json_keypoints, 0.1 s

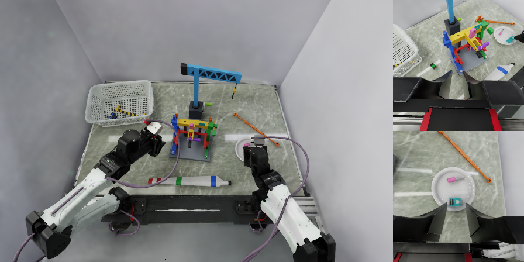R 221 -302 84, 82 -15 -56, -4 -98 20, 50. L 237 134 204, 73 -55 -41, -60 -80 1, 30. Camera -150 -2 952, 50 -2 -86, 0 -100 2
{"right": {"points": [123.0, -283.7, 150.8, 222.5, -267.7, 76.7, 219.4, -336.5, 91.1]}, "left": {"points": [149.8, 199.4, 253.2, 222.3, 113.9, 203.8, 252.0, 153.5, 203.5]}}

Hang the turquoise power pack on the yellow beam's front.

{"right": {"points": [124.1, -283.0, 147.9, 223.5, -266.7, 73.7, 220.5, -335.8, 88.1]}, "left": {"points": [149.8, 199.4, 253.2, 222.2, 113.8, 203.8, 252.0, 153.6, 203.6]}}
